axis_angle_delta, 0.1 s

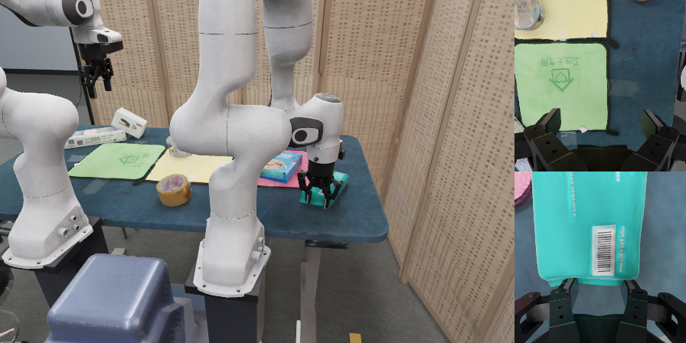R 236 -454 34, 4 0 -100, -34 -94 -1, 46. L 330 260 308, -2 1 -100, -100 -4 2, 85. Camera -664 -423 636, 86 15 -49, 17 -99 0

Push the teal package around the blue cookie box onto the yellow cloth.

right position: 5.7 -3.2 -0.3; rotation: -0.25 -0.69 0.68 10.3
